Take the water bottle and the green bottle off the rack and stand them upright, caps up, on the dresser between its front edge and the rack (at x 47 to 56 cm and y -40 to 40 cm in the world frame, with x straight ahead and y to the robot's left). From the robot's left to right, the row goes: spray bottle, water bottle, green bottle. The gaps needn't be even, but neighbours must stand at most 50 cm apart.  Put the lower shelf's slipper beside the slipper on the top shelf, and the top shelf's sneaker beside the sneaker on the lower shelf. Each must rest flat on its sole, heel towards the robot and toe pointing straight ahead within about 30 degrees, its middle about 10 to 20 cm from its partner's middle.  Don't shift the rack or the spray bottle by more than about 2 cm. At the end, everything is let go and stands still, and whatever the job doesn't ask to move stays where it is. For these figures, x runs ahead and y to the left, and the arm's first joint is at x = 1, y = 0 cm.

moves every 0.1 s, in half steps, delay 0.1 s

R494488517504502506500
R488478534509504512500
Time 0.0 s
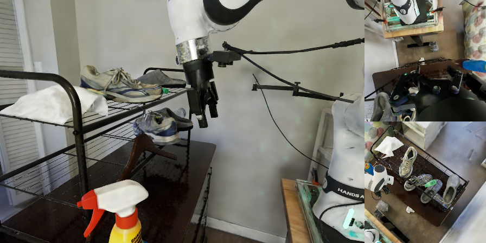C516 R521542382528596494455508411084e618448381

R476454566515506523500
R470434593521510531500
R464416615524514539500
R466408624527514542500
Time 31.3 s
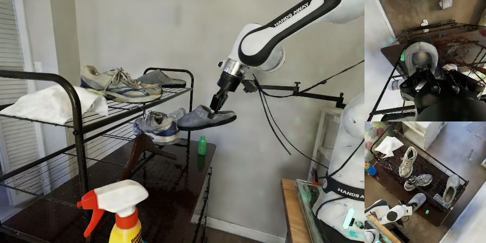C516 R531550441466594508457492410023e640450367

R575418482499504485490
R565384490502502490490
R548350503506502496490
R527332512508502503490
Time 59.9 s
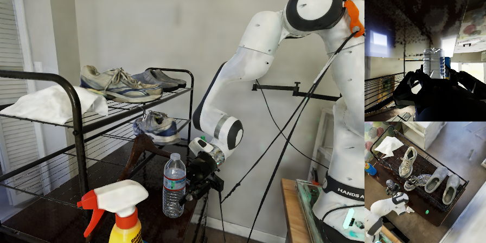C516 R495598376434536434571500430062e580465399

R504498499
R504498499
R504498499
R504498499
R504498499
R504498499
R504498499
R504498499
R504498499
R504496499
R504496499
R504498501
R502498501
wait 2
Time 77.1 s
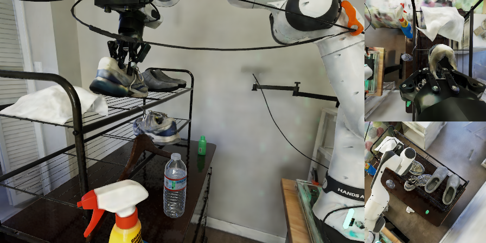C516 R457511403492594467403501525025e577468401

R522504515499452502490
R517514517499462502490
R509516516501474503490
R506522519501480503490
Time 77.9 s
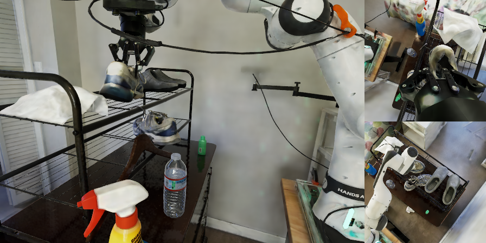C516 R461513402502593464400501497025e574471403

R502520524504494501490
R501518526504496501490
R501518526
R501518526504496501515
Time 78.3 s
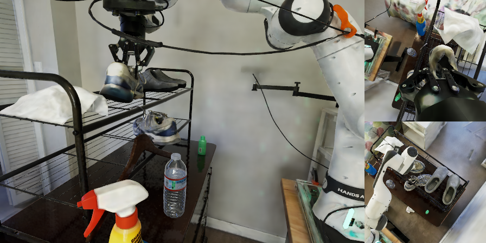C516 R461513402502593464400501497025e574471403

R501518526504496501515
R501518526504496501516
R503514520503498499509
R505506510
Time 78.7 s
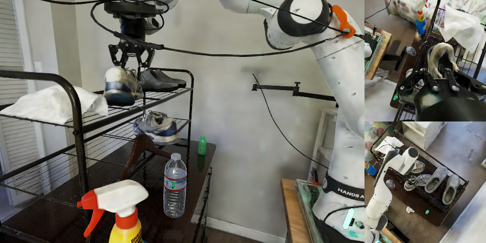C516 R461515404501593464400499495040e574471403

R507502509
R507504511516504497500
R508504514529506498500
R508504514544508497500
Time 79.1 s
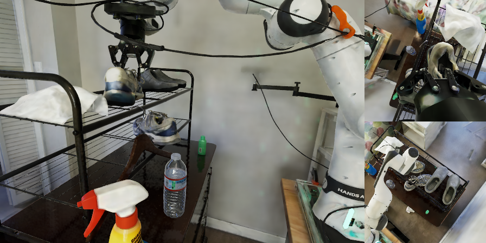C516 R460515405501594466400499494041e574471402

R510502512554512498500
R515496505556512497500
R517490500556514497500
R516488497556514499500
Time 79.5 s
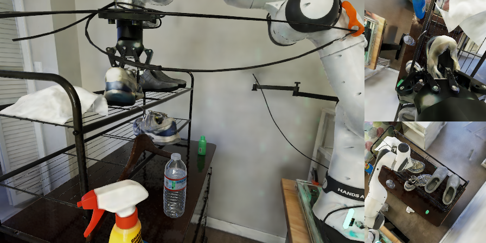C516 R460517408502600491400501497041e575468397

R515488495555514501500
R515486495554512503500
R515486493554512503500
R514486490554512503500
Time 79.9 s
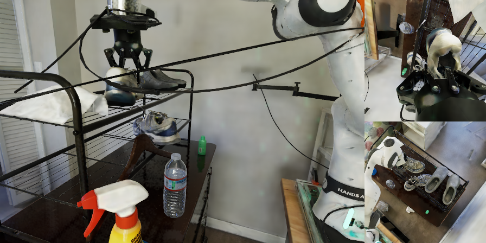C516 R460518409503598520400502502041e577466391

R513488488554512503500
R512488483548510503500
R512490479540508502500
R513488481525506501500
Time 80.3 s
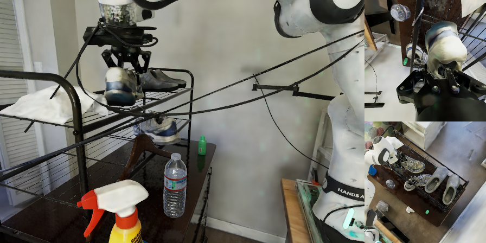C516 R460518410504589545400501505041e577465385

R512486483515506501500
R511486487506506502500
R510484489503506503500
R509486486
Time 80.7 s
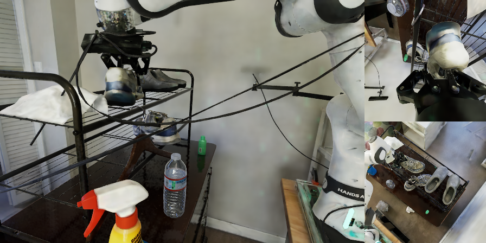C516 R461518410504585552400501506041e577465383

R509486482
R509486482
R507490486
R505494491
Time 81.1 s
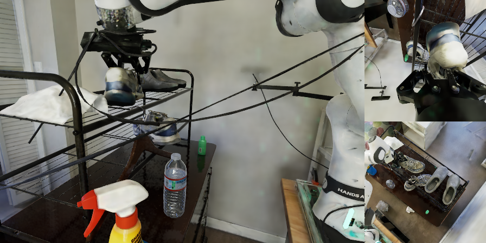C516 R461517408504585553400500508041e577465383

hold
hold
R499504502
hold
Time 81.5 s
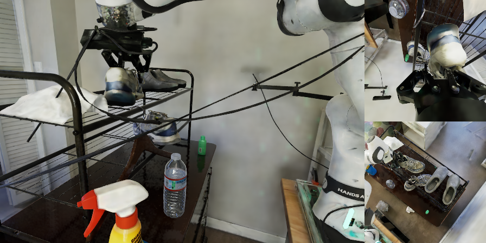C516 R462516408504585553400500509041e578464382

hold
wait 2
R498500495
R498500489
R498500482
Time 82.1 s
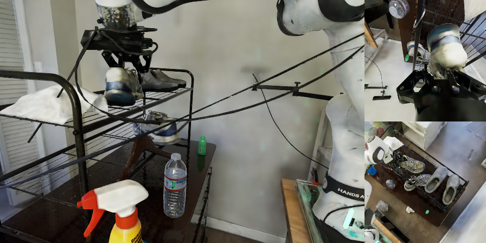C516 R462516407504585553400500509041e578464382

R497500484
R497500484
R497500484
R498500489
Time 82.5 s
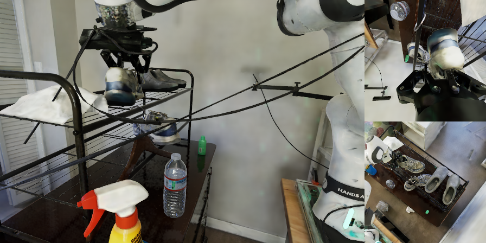C516 R462516405504585553400500508041e578464382

R496500492
R498500495
R497500497
R497500497
R497500497
R497500497
R495500496
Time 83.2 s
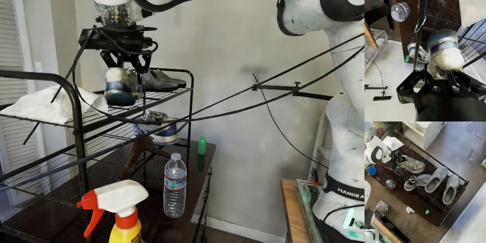C516 R462516404504585553400500508041e578464382

R496500499
R496500499
R494500498
R494500498
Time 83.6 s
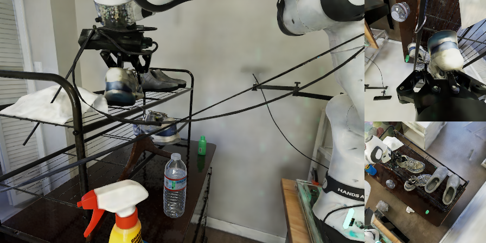C516 R462516404504585553400500508041e578464382

R496500499
R494502498
R496502499
hold
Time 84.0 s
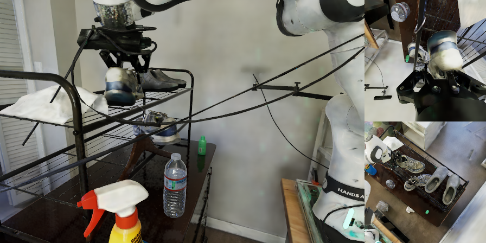C516 R462516404504585553400500509041e577464382

hold
hold
hold
R502500501498498499460
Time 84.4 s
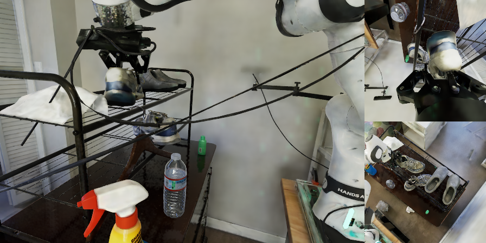C516 R462516404504585553400500509041e577465381

R500500500498498499460
R502500501498498499463
R502502501498498499471
R502502501498498499471
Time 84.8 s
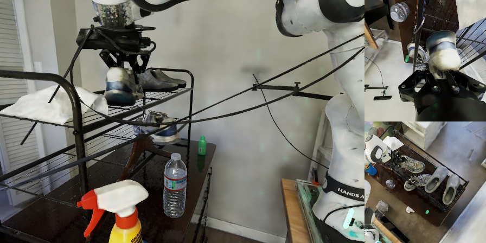C516 R461516404504585553400500509030e577465382

R502502501498498499471
R510480502
R519460501498496499490
R543434505500494500490
R565410509501492503490
R590416516501492503490
R611434523502492501490
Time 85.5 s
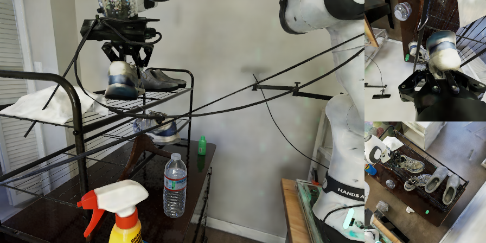C516 R464510404503585552400500505030e581462382

R622458527504492501490
R598478523504492501490
R596488522503492503490
R598490523503492503490
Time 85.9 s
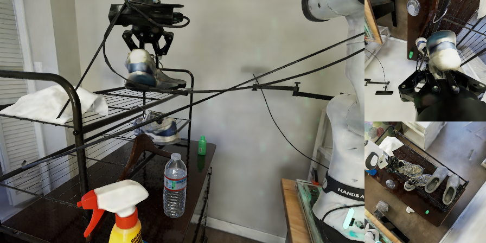C516 R477504407502586552400501503030e594454382

R606488526504490506490
R590486522504492506490
R595484524504492506490
R598484523502490505490
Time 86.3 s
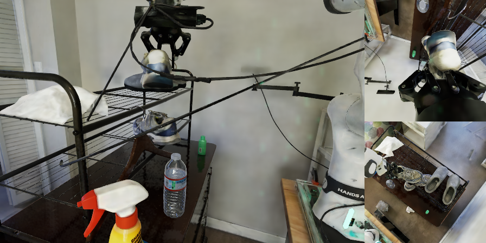C516 R489503409501585552400502500030e607450382

R605484528502490505490
R587486523502492505490
R588486528502490505490
R588488532500490506490
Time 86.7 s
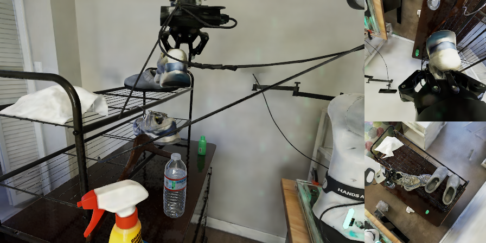C516 R501502412500586552400502497030e621448381

R594490539500488506490
R579490535500492506490
R579492540500490506490
R580494544499490504490
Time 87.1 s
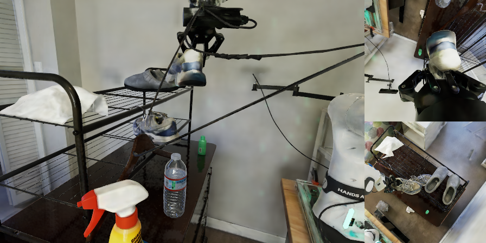C516 R512502417499587550400502493030e633447380

R583496552497488503490
R568496542499490504490
R566496547496490505490
R566498552494488504490
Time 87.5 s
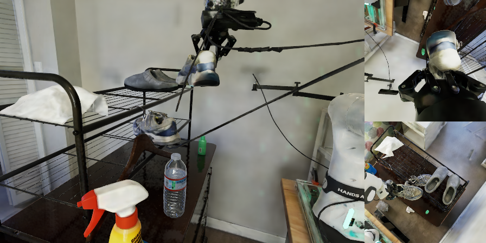C516 R523502424498588547401504490030e643449380

R571500562492488504490
R558498551495490502490
R557498553495490502490
R557500553495488502490
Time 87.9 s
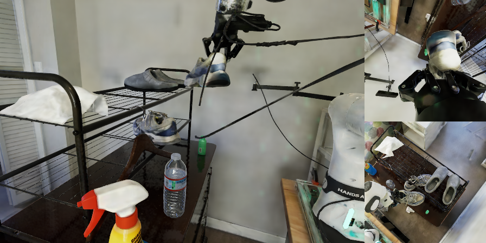C516 R532503432498591542401505485030e651450380

R563502561493488502490
R552500551494490504490
R551508553496490505490
R552516551498488506490
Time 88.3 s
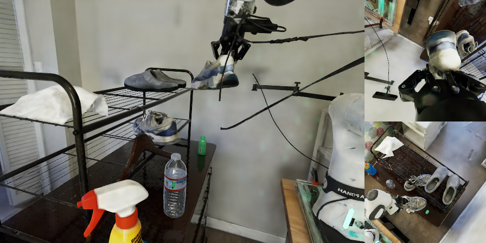C516 R540505440498593537402506481030e656452381

R556526557499486504490
R545520546501488504490
R542532541504486506490
R538546537510484508490
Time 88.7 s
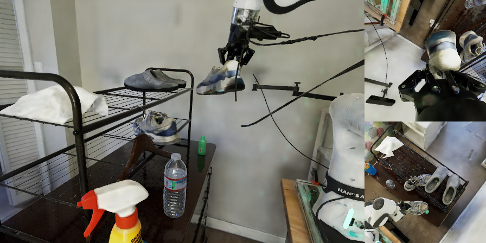C516 R547510447496595532403505475030e661454381

R539560540514482509490
R533548533514486509490
R529554525516486510490
R523558519517484511490
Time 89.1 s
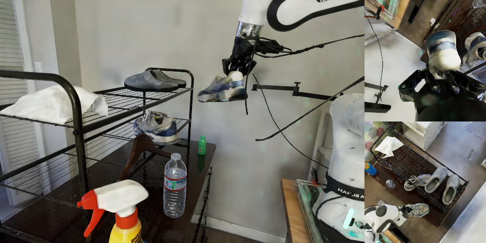C516 R551520452493594532405503469030e666456380

R521570518519482511490
R518554515517484511490
R513558516517484511490
R506560519519482513490
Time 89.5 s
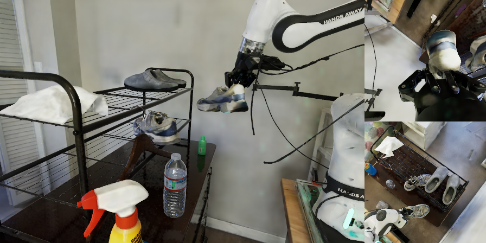C516 R553531454488593536407502463030e669459379

R502570524520480514490
R503552520517482511490
R482544525517480511490
R458534534517478511490
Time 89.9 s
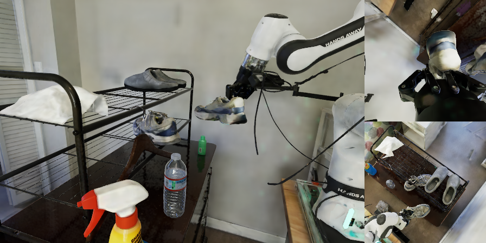C516 R554543456480590539410500455030e670459378

R445530540516478510490
R430524545514478507490
R419514552512480507490
R417500553511482504490
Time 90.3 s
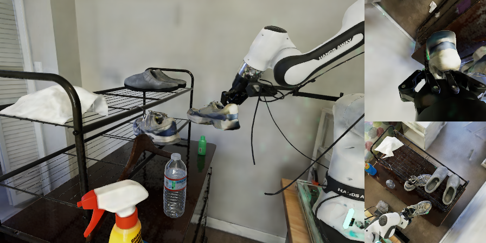C516 R547549459472587541415497447030e663455381

R409492558511480504490
R398488557511480504490
R400488551511480506490
R397488550509480505490
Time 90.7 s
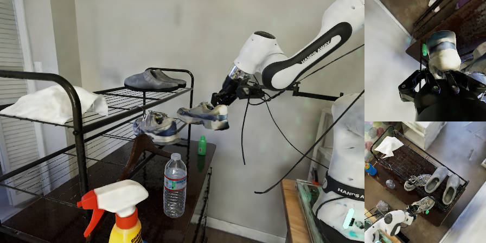C516 R536550465467585540420497440030e650451387

R395490549509480505490
R400488547509482505490
R401490545509482505490
R406490540509484505490
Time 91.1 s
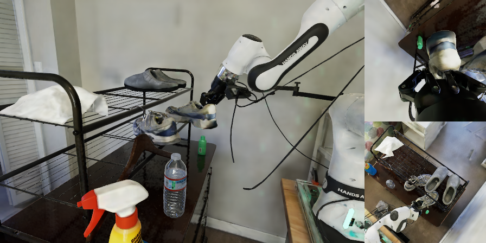C516 R525551471462584539425497434030e637449393

R419488534507486505490
R427488531507488505490
R435486525507490505490
R443484522507492505490
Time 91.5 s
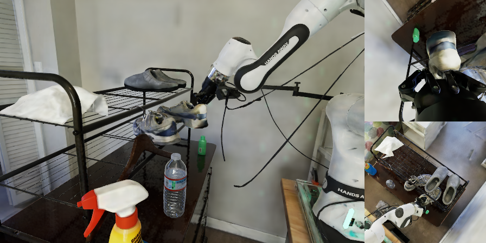C516 R515552475460583538429497430030e627448396

R449484518507494505490
R457484514505494504490
R460484511504494506490
R462482512504494506490
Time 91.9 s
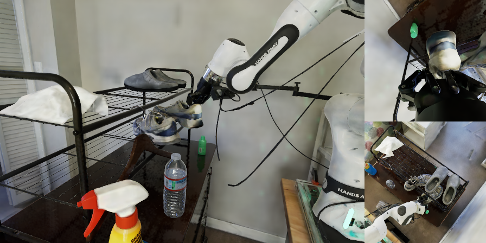C516 R511553478459583538430498429030e620449397

R462482510504494506490
R462482510504494506490
R468482507505496504490
R473482505505496504490
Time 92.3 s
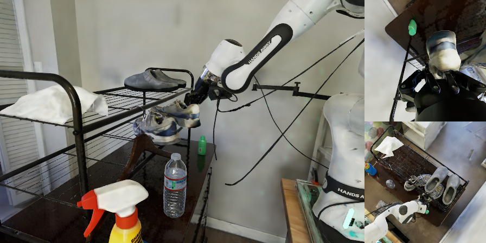C516 R508553479458583537431497428030e617449397

R478480503505496504490
R480480501504496506490
R480480501504496506490
R481480499504496506490
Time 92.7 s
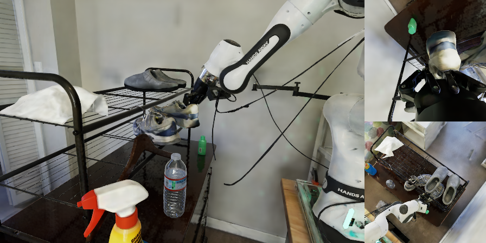C516 R507553480458582538431498428030e616449397

R485484499
R490488498
R496494501
hold
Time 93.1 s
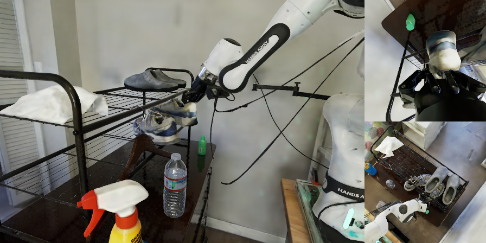C516 R505551479455581539432498427030e616449397

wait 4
R498512499
R498520499499500497490
R498522499
R496524501
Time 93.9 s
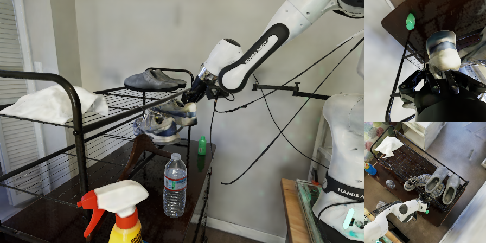C516 R505552480456581539432498426030e615450397

R496524501
R495524502499500497490
R497520501
R497518501
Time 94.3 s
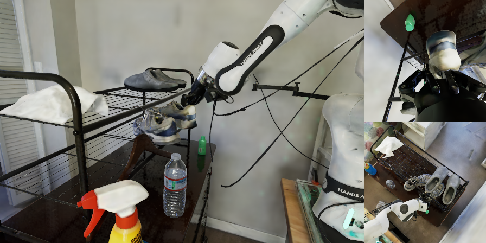C516 R504555480456582538432498426030e612450396

R495518502
R495516502498502499490
R496512501
R496508501
